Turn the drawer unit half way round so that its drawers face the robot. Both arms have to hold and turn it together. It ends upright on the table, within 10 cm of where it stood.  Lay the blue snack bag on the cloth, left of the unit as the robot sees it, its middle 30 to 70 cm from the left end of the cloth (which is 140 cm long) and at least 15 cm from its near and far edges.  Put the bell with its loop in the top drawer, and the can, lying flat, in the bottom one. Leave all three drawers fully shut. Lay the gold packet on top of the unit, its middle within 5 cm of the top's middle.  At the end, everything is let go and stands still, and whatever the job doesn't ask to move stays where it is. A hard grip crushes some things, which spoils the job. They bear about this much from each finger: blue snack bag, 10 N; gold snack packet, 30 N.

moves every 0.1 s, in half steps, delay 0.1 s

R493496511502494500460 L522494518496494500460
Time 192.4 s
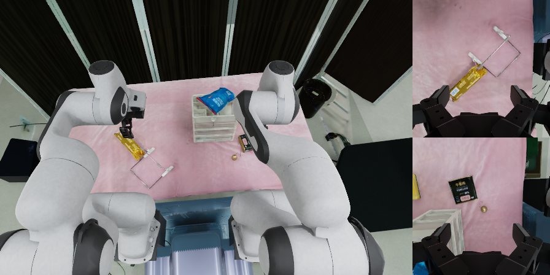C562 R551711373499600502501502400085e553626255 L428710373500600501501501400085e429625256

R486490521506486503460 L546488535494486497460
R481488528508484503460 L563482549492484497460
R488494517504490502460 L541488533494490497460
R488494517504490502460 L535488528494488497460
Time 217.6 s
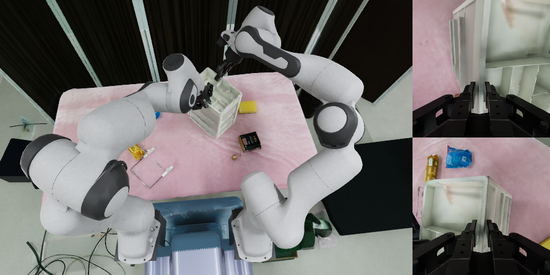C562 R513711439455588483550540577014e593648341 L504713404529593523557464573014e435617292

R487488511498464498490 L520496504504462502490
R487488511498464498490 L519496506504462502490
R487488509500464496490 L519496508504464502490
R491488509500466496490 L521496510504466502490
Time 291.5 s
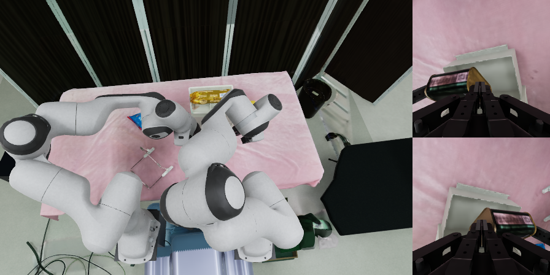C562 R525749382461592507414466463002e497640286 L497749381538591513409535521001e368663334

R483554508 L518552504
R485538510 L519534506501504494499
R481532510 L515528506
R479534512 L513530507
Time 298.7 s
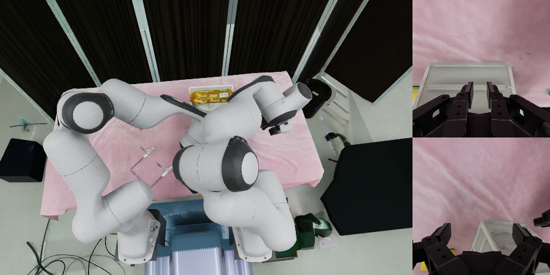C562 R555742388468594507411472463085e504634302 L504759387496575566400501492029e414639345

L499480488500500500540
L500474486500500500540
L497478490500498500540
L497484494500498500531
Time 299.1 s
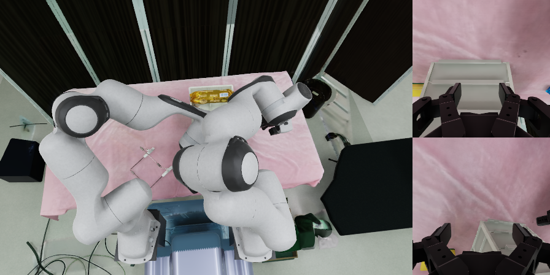C562 R555742388468594507411472463085e504634302 L504755385496576565400502492062e413637342

L497486494500500500523
L499486494502500500515
L499486494500500500507
L499486494
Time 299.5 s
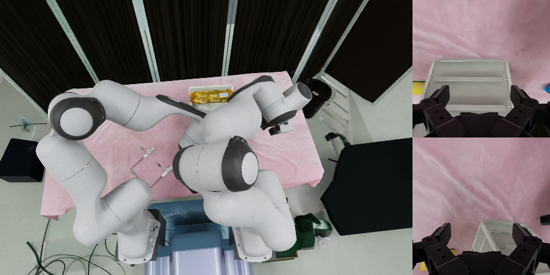C562 R555742388468594507411472463085e504634302 L504753383496576565400502492085e412636340

L498490498
L498496500
hold
hold
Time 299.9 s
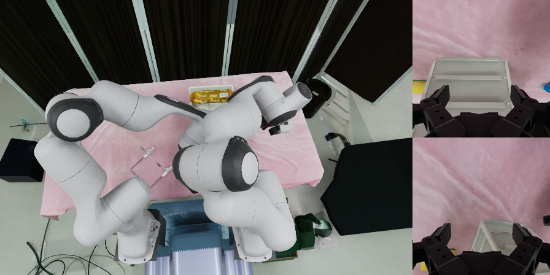C562 R555742388468594507411472463085e504634302 L504752383496576565400502492085e411635339

hold
hold
hold
hold
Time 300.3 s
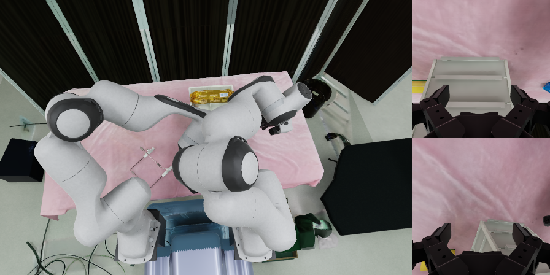C562 R555742388468594507411472463085e504634302 L504752383496576565400501492085e411635339

hold
hold
hold
hold
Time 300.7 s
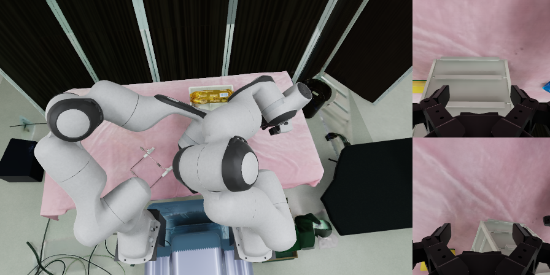C562 R555742388468594507411472463085e504634302 L504752383496576565400502492085e411635339

hold
hold
hold
hold
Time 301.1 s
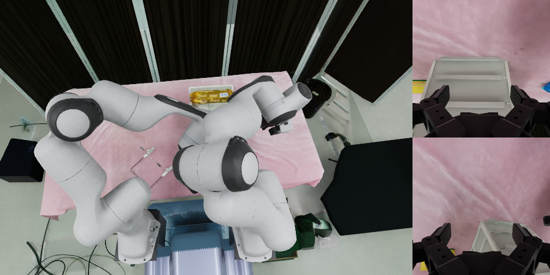C562 R555742388468594507411472463085e504634302 L504752383496576565400502492085e411635339

done
